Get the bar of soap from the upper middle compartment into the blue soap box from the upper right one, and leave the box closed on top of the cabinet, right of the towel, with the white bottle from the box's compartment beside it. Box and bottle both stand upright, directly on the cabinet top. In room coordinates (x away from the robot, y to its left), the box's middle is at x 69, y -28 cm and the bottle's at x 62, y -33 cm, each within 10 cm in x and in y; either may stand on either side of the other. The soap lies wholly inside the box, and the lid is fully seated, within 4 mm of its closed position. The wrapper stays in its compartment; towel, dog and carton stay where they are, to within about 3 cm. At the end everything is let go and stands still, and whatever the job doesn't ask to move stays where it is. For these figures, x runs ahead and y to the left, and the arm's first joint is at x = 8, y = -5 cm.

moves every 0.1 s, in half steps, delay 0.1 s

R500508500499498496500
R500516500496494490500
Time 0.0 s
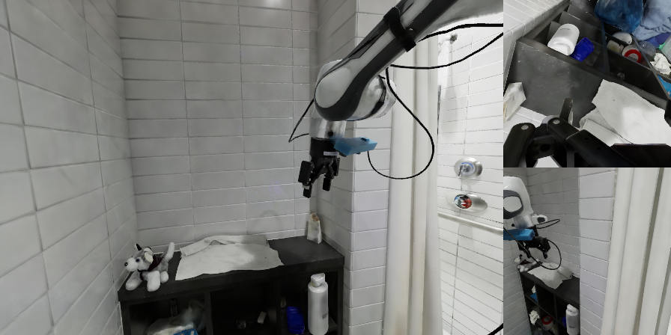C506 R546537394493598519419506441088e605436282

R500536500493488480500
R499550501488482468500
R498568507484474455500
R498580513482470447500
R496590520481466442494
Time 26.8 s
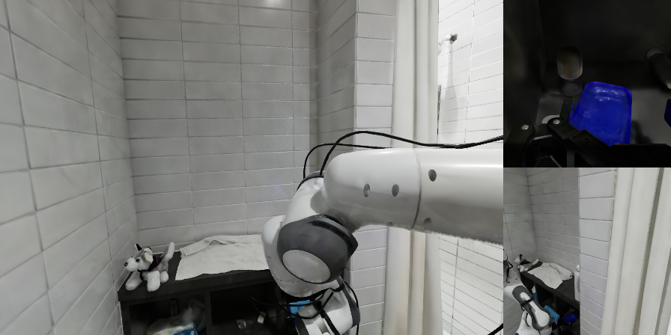C506 R543664436488532594599498513088e529532339

R478516487502484506500
R484516491500488506500e508510509
R485516492497492505500e508504512
R488516495496494504500
R492526497496494504500
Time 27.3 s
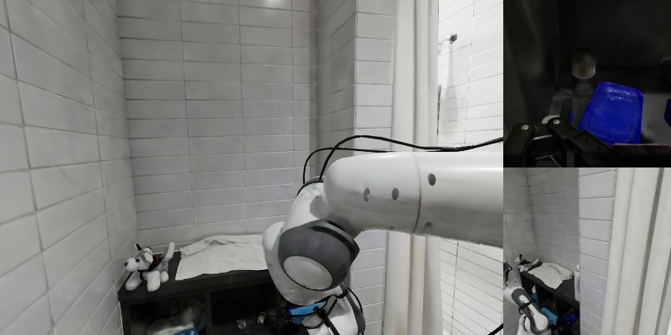C506 R540664435482527594598498519088e529535338

R495534497496496504500
R497542500496498504500
R497550503496498504500e535526539
R496552504e540528542
R498552507
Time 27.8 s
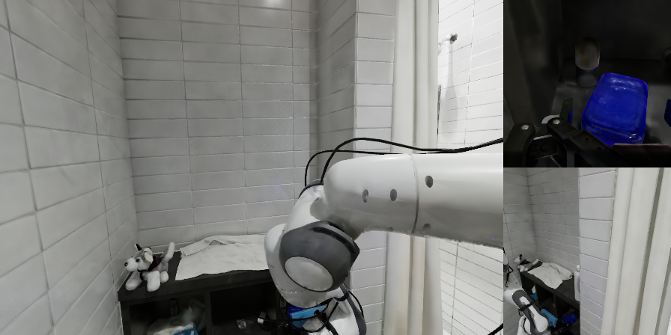C506 R540668433480529594598499521088e530536339

R499540511
R495530510
R493522507
R490518504
R493518504
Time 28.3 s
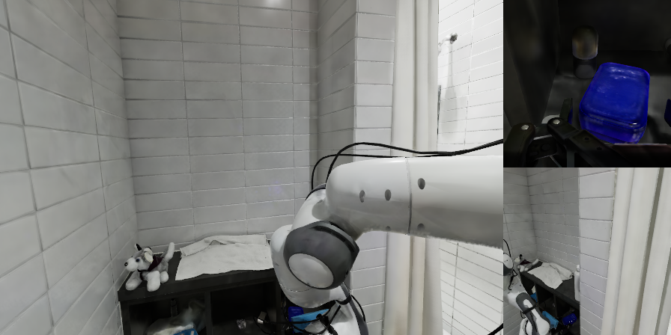C506 R540671434481529594598500520088e533538343

R496516504
R501512504500498500460
R503506503500500500460
R501502501500500500460
R499500499500500500460
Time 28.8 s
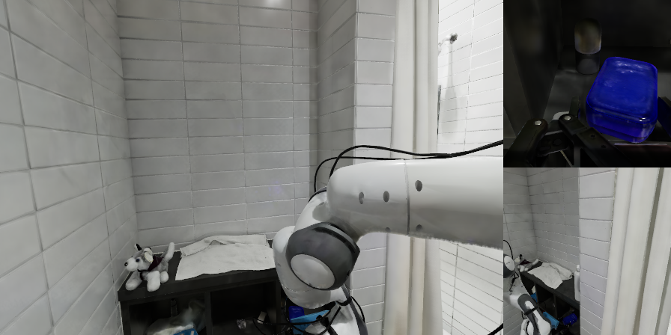C506 R540673435480529593598500521074e534540344

R497500497500500500460
R497500497500500500460
R497500497500500500460
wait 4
R500494497
R500488497
R517488501e506482516
R531488505e510484520
R548488508
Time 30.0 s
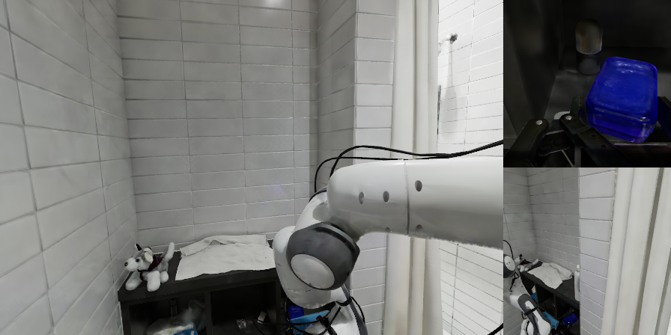C506 R539673435479529593598500522073e535540344

R559488512
R548488508
R531488505
R517488501
R511488501
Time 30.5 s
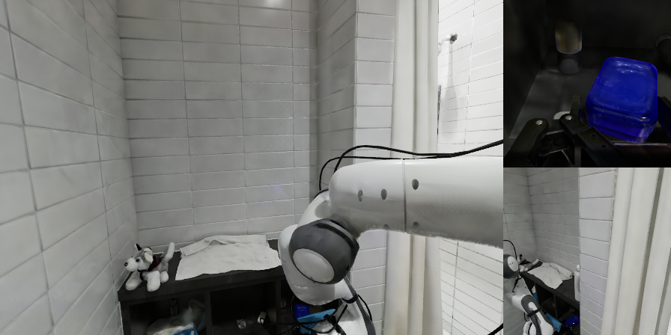C506 R546673436480529594598498521073e537540347

R510478502
R508468503
R505456506
R500448506
R498446504
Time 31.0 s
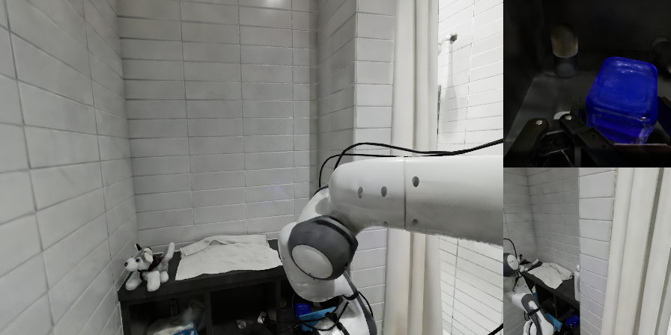C506 R547671436480529594598499521073e537538347

R497448503
R497458500
R497470497
R497480497
R499484499
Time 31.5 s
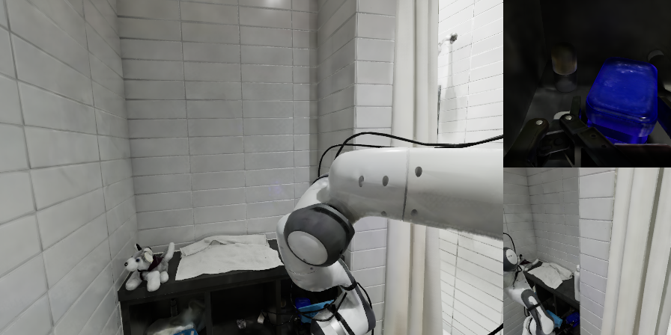C506 R547666437480529594598499521073e535533348

R497486500
R497488500
R496492501
R497496500
hold
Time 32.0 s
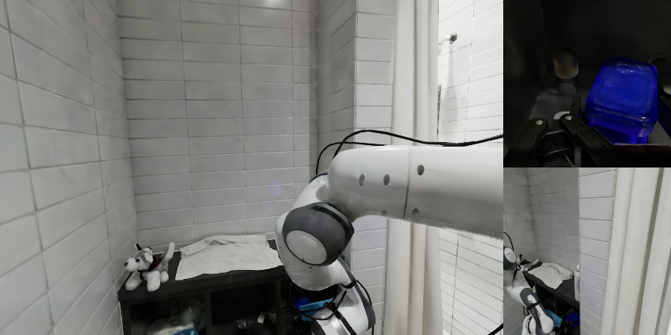C506 R547664437479529593598500522073e534531347

hold
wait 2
R505500482
R511500461
R518496415
R523492375
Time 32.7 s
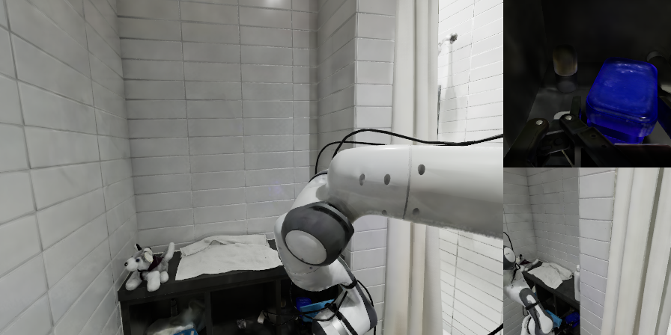C506 R548664434479530593598500522073e533531345

R529484340
R536476324
R524444347504508499490
R510414376504512499490
R482362425504518499490
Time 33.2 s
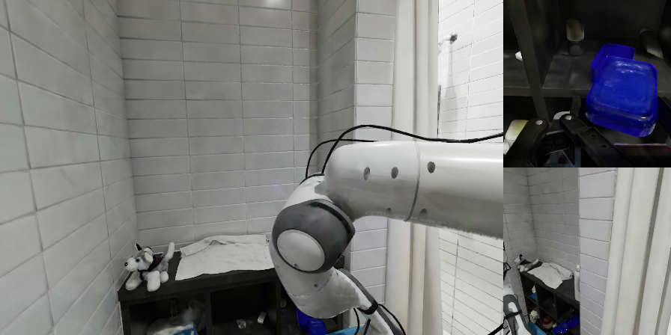C506 R552663406478531593597500523073e527527337

R457322461504524499490
R442288480504528499490
R437274484500532497490
R439272482498534494490
R440272478495534494490
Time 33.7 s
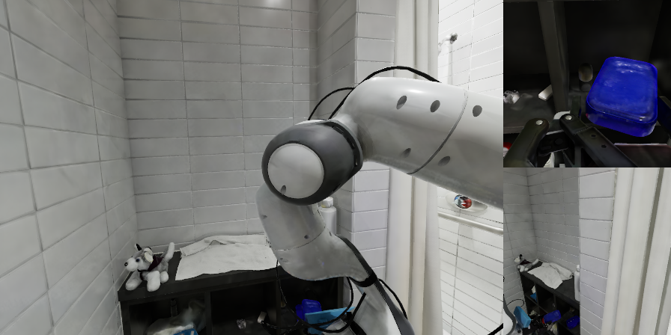C506 R543634399488527595599502512073e525499330

R445284477495530494490
R447296477495528494490
R465338499495524494490
R477378523495520494490
R504442571495514494490
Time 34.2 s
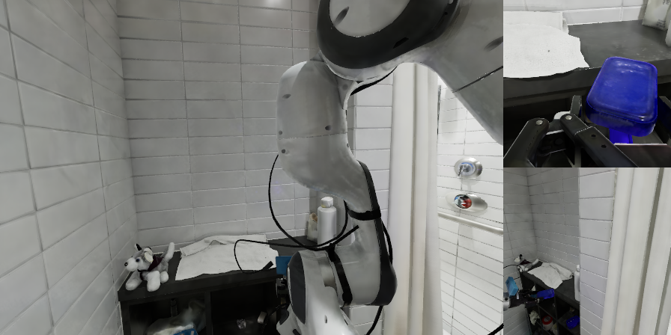C506 R531598398503527596600502497073e540463321

R526492613495512494490
R538528642495510494490
R537550659496506493490
R521558626498504494490
R506562588
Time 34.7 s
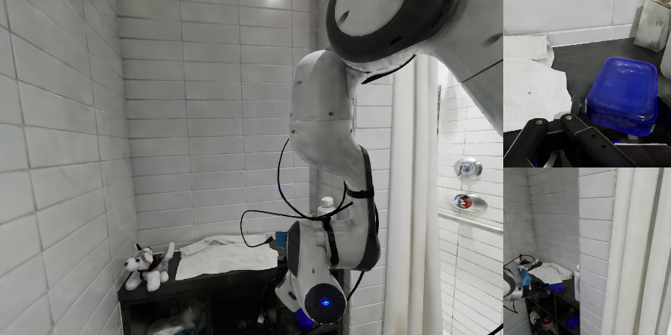C506 R537593416508528596600501491073e547459326

R491562556
R485560540
R485556537
R489552536
R491540535
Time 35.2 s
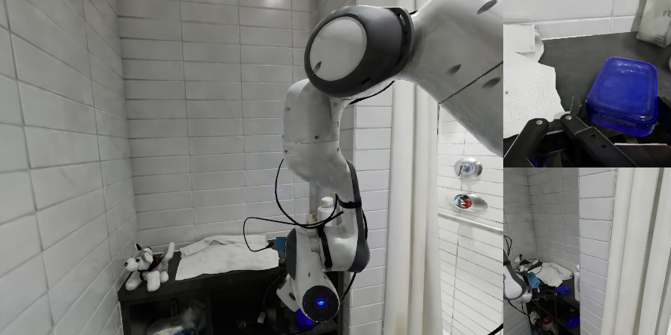C506 R538601423509528595600499491073e543467332

R493530531
R491520526
R492516524
R492514521
R495514518
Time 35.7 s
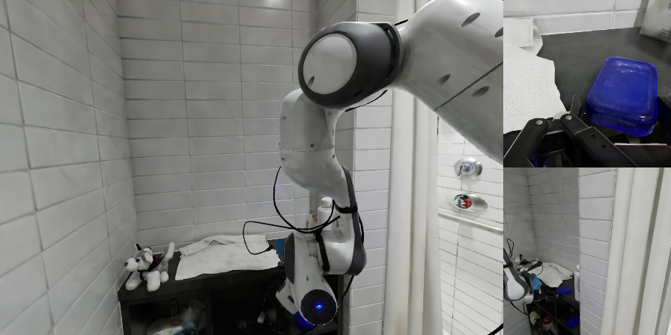C506 R538604425509528596600500491073e541470334

R495508515497500500514
R497504511497500500512
R500502506497500497512
R500502503497500497506
hold
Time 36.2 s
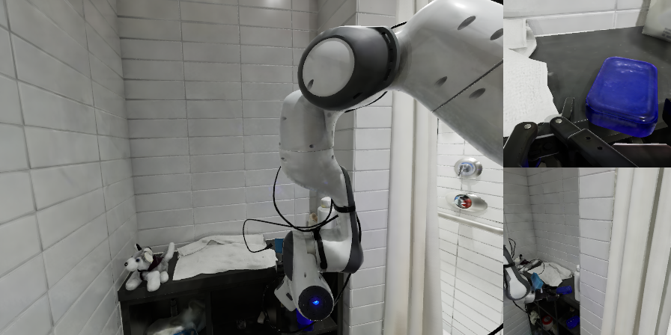C506 R537604427509529595600501490085e541470335

hold
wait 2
R498484491
R497468481
R494452449
R492438416
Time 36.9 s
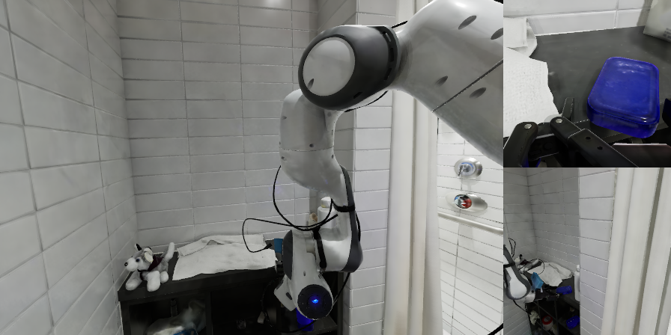C506 R537604427509529595600500491085e542470334

R485452390
R480470378500502500500
R462516400497500500495
R447554432494500500495
R431590462492500500490
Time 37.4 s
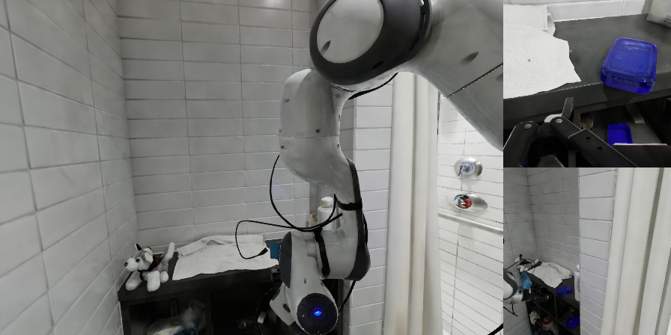C506 R530603411506535594600500493082e541466328

R419624481489502499495
R408648490485502498491
R404664494485502498495
R404670497482502498492
R405672499482504498500
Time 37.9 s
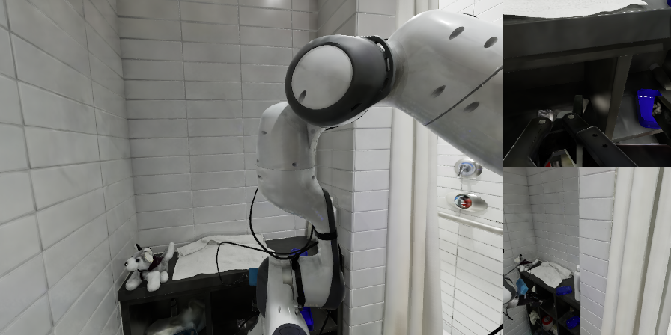C506 R513624406502544590600501497069e533480331

R415670519483504499494
R425668540486504499500
R451650565490506498500
R472636583493508498500
R490604576496508498500
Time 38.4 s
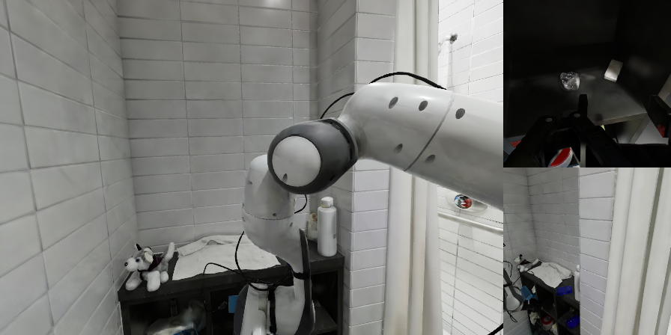C506 R499651411500552586600500499062e528504338

R496580562497506500500
R497550535
R494528514
R493514501
R495508494
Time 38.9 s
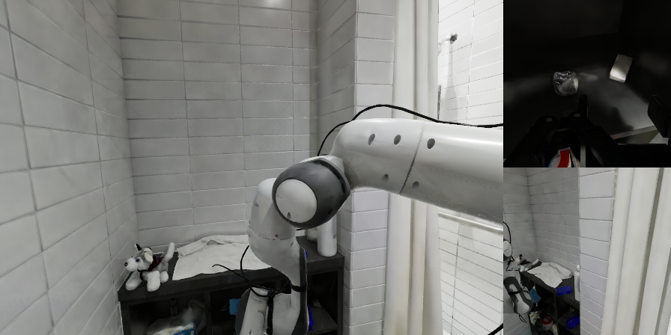C506 R498662422502553585600501497062e531518344

R498506494
R500506492
R500506492
R500504492
R500502494
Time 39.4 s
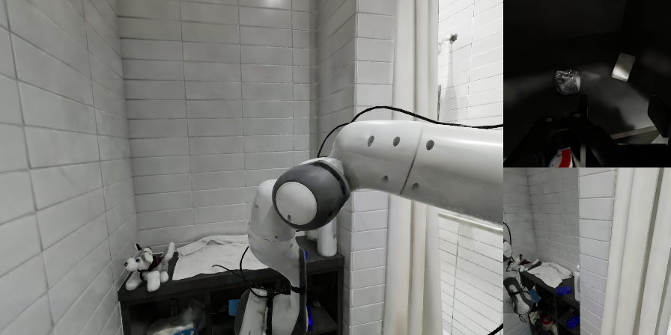C506 R498663421502553585600500498062e531519344

hold
hold
hold
R503498503
R503498503
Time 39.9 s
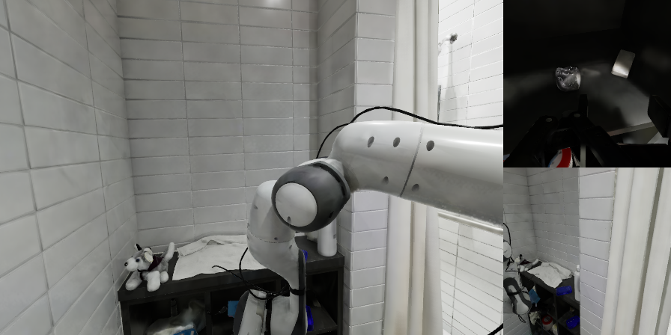C506 R498664421503554584600500497062e530519344

R503498503
R503498503
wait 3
R507502517501508499500
R511508533501514499500
R518518562500524500490
R523528586499532501490
R528536601499536501488
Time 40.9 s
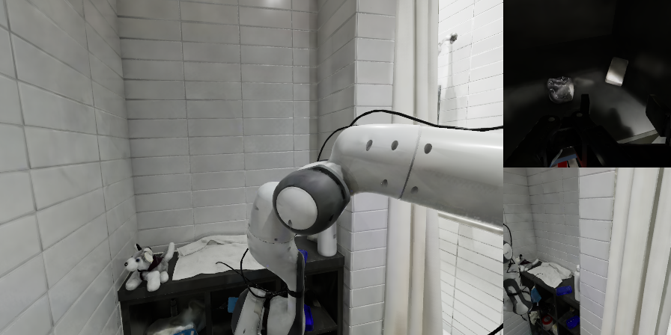C506 R500663426510552585599499488055e532522345

R528542606499538501495
R520542589499532501493
R513540572498526504500
R502532544500516503500
R496522522500508503500
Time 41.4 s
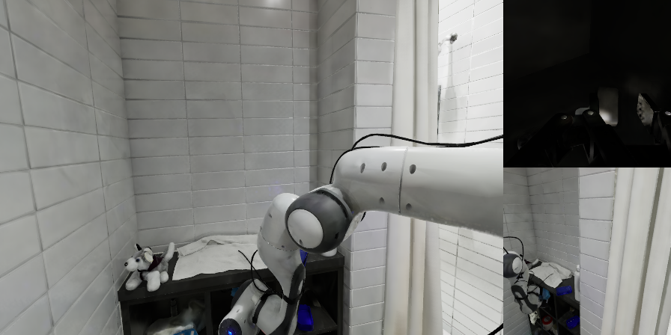C506 R506668442528553580595499468043e539534351

R492514509
R493508504
R494514502
R497524503
R499534501
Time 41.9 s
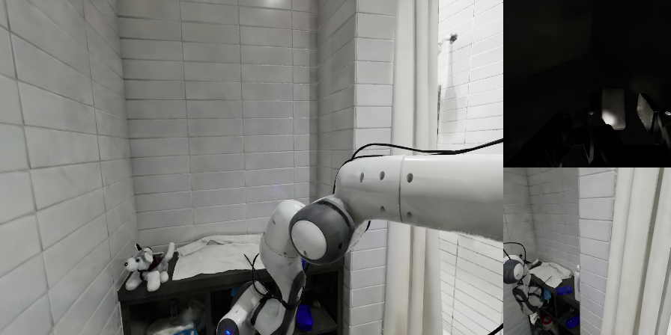C506 R505670444529553580594499467043e541540351

R501540501
R500532503
R500520506
R500510506
R498502504
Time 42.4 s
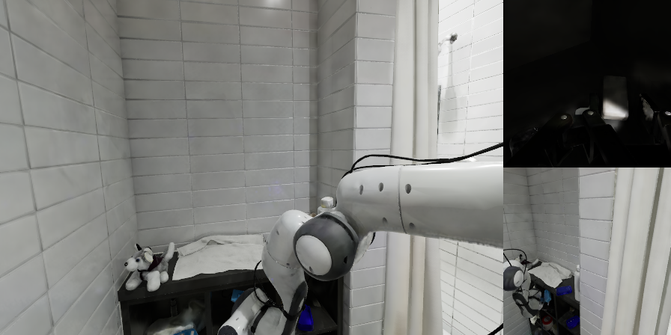C506 R505675444529553580594499466043e543546350

hold
hold
R500502500500502500460
R501502499500500500460
R501502499500500500460
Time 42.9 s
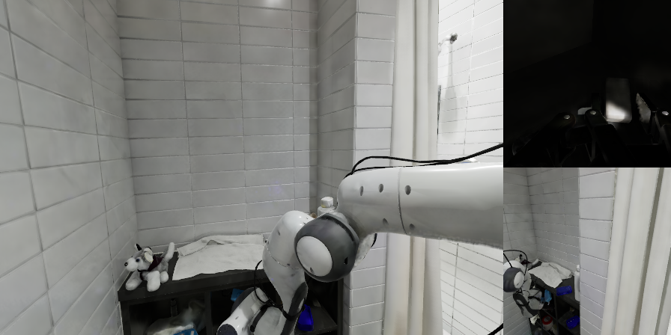C506 R505675444529553580594500466035e543547350

R501502499500500500470
R500500500500500500474
R500500500500500500474
R500500500500500500474
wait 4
R500482497
R500464497
R499454469
R496444442
R494444391
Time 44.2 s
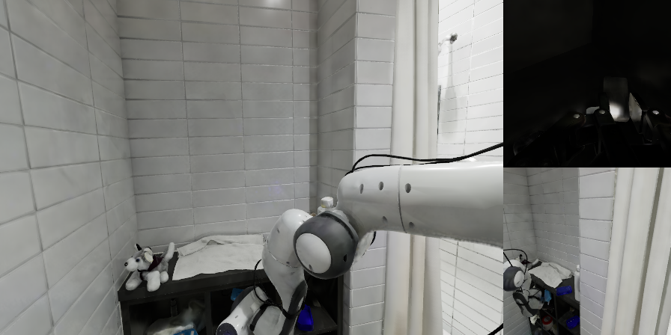C506 R504674443530553579594499465026e542544350

R492444349
R494444318
R496442306e420370434
R516440328506496500490e432378435
R535438353506494500490
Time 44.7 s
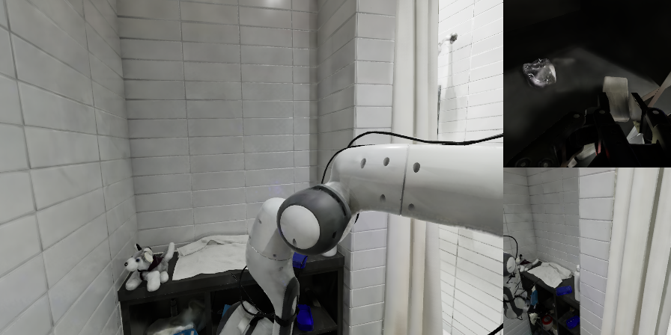C506 R500672416529555579594498466026e532531344

R580440410506490500490
R617444460507486502490
R655448509508476503490
R679454533504470504490
R689460541501466504490
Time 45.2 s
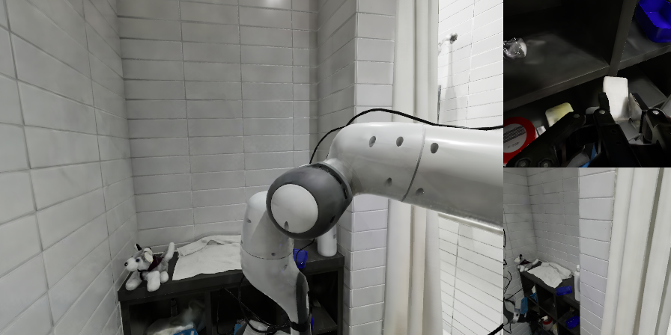C506 R514668402523550584597498475026e527520339

R688464539498466504490
R650468557497474505490
R613472576495480507490
R564480599494490508490
R534488614493496507490
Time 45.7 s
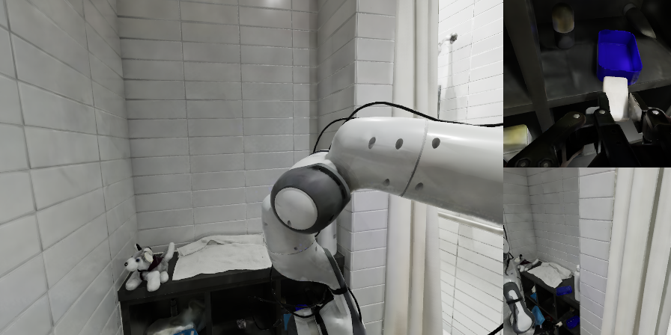C506 R543665415507547588600497494026e530517343

R516496599493498507490
R505502581493498507490
R504508547493498504490
R503510521494498502490
R502508506493498501490
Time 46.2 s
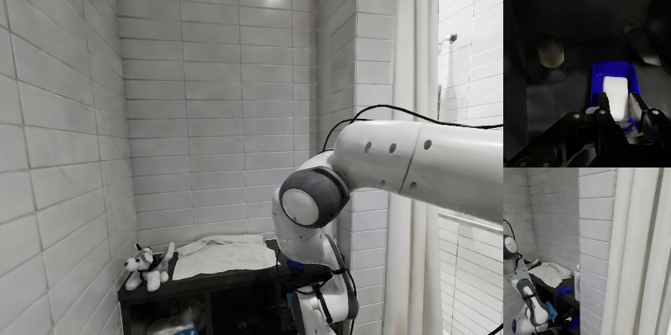C506 R546664431505548588600500494026e535518350

R503504500493496501490
R503500500493498501490
R503498500493498501490
R503496503
R503494503
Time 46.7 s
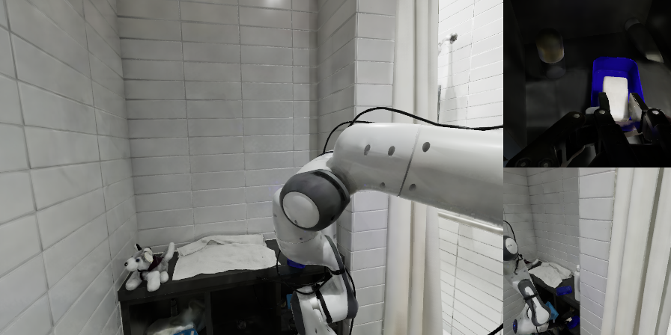C506 R546665432505549587600499495026e536519350

R501492501
R499492499
R497494497
R499494496
R502496496
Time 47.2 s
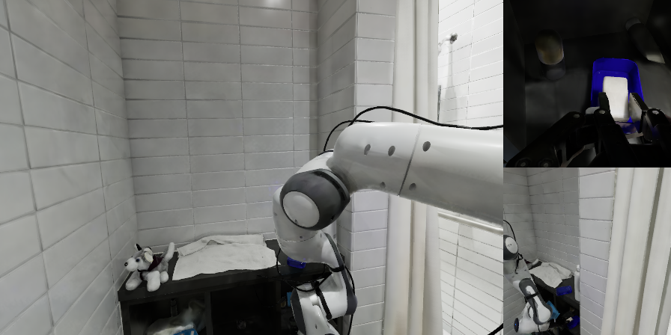C506 R546665432504550586600500495026e536519350

R502496496
R502498496
R500498497
hold
hold
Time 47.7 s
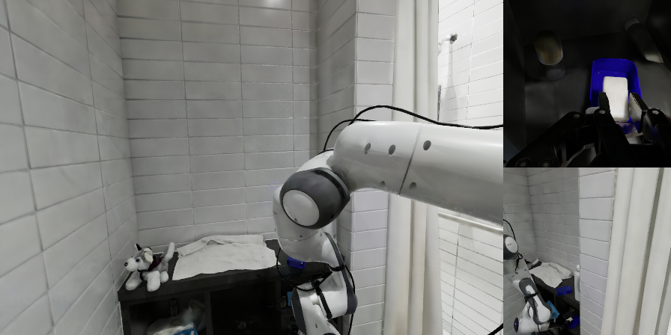C506 R547664432504551586600500495026e536518350

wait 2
R501502513
R504504526501498499490
R510510545
R515516562501496499490
R515528556
R516542545
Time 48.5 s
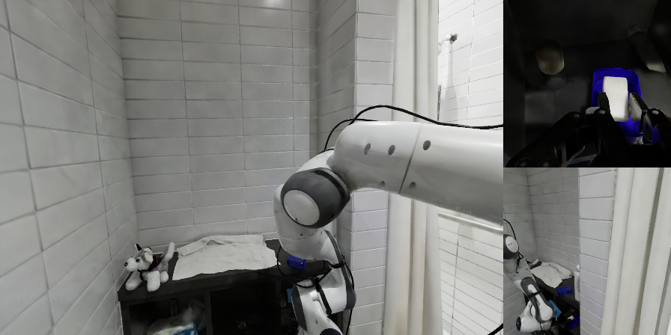C506 R547663436503550587600500497026e536518351

R511542528
R505538517
R501532513
R499526511
R502522511
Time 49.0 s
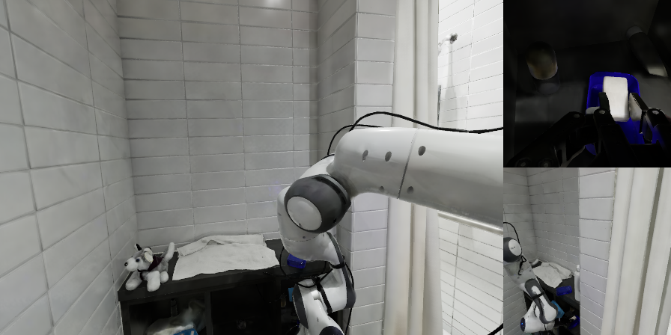C506 R548666439503550587600500497026e539521353

R504520510
R505518509499500499514
R505514509499500499514
R504508507500500500514
R501502504500498500507
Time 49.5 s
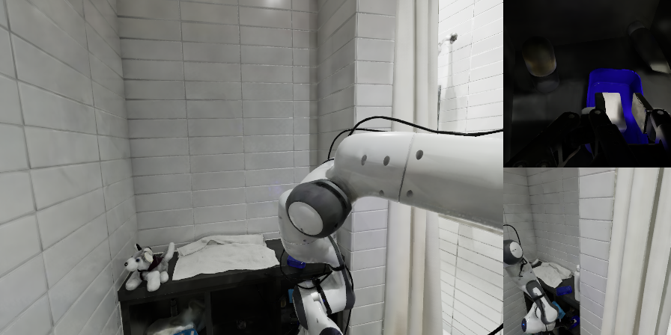C506 R549668440503550586600500497036e539524354

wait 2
R499496496
R500496497
R500496497
R500496497
R500496497
R500492508
R499488517
R499488517500502500540
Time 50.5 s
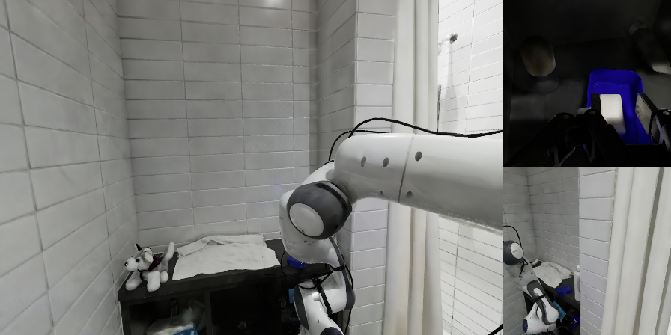C506 R549669441502550587600500498040e540525354

R499490514500502500540
R498494510500502500540
R500496506499502499535
R500498503499502499527
R501498504499502499518
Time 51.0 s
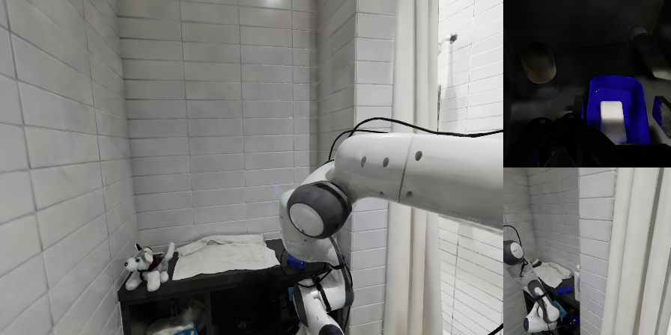C506 R548668443502550587600500498074e540524354

R501496504500502500509
R503496503
hold
hold
hold
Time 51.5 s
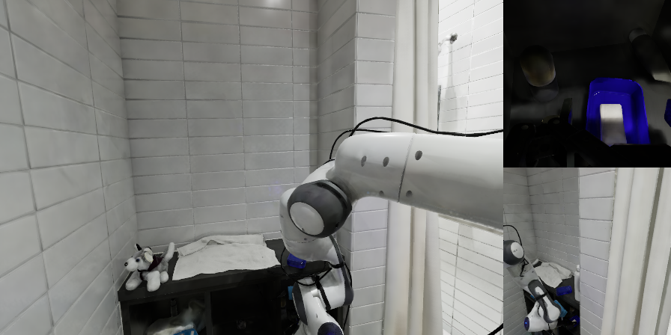C506 R549667444502550587600500498088e540524355

hold
hold
hold
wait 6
R501510499500510500500
R503522500500518500500
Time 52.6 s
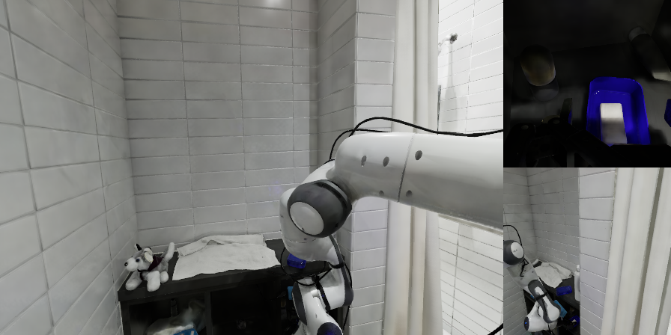C506 R549667443503550587600500497088e540524355

R500536500500516500500
R497548505500508500500
R501544507
R504538507
R502528509
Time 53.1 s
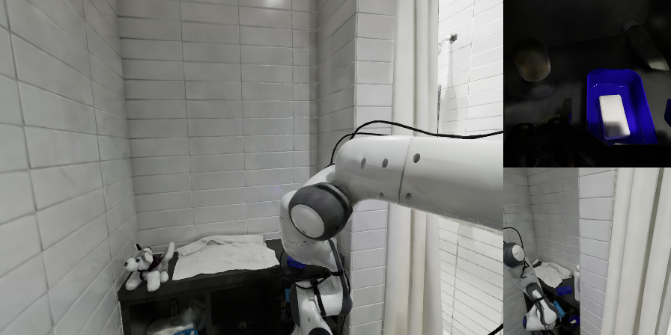C506 R549670442510550586599499489088e541526355

R500520508e512520508
R497516508
R500514506
R501510504500500500460
R499506501500498500460
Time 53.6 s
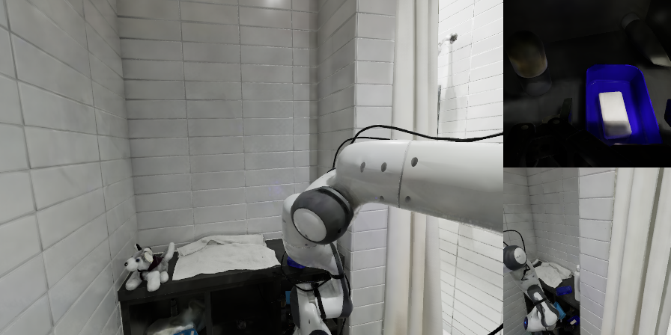C506 R549673443510550586599500489086e543529356

R497504500500498500460
R497500500500498500460
R499498499500500500460
R499498499500500500460
R499498499500500500460
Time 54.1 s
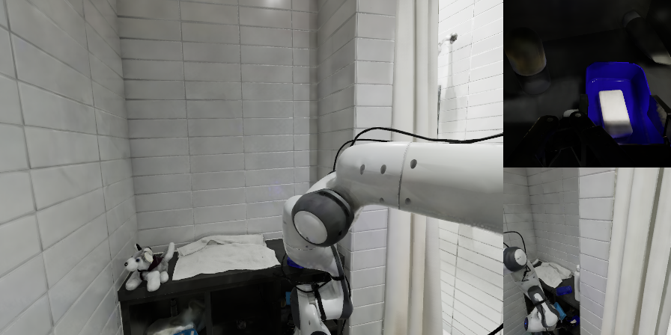C506 R549674444510550586599500489061e543530356

R499498499500500500460
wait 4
R499480499
R499464499
R499448484
R502436469
R504442424
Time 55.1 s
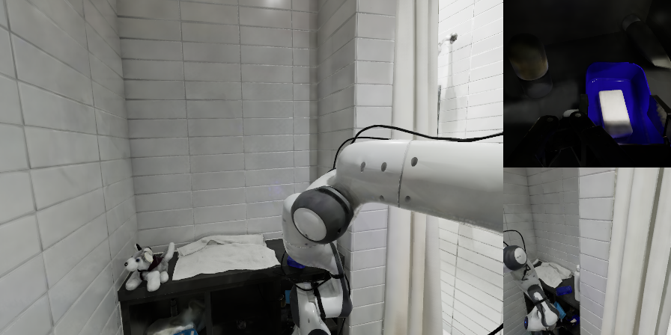C506 R549672443510550586599500488061e542528356

R504450384
R506458342
R509458318
R509440326505500503490
R506418345508504503490
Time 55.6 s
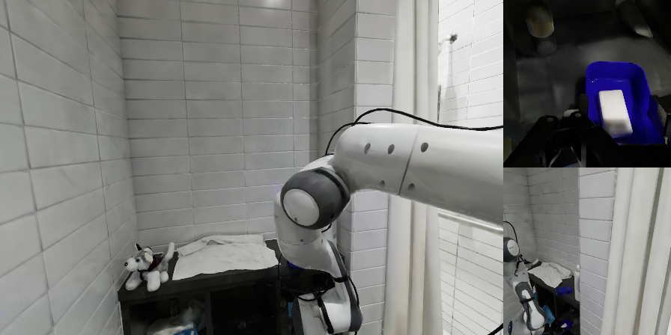C506 R548669420509553584599498490061e536518350

R490368396508508503490
R475328436508510503490
R462288469507512505490
R457264485505514503490
R457254485503514500490
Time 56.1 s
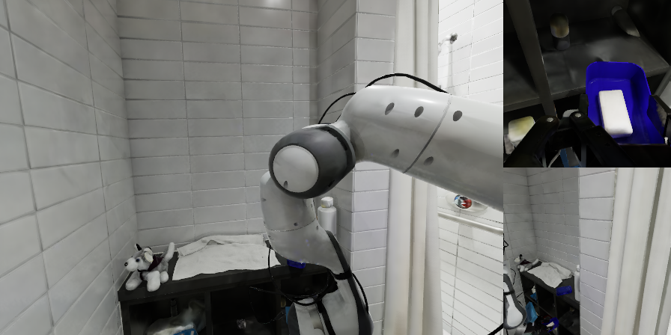C506 R541651403511551586599499488061e530500339

R457256479500514500490
R459260472500514500490
R459266469499514501490
R466282471499514501490
R470298476499512501490
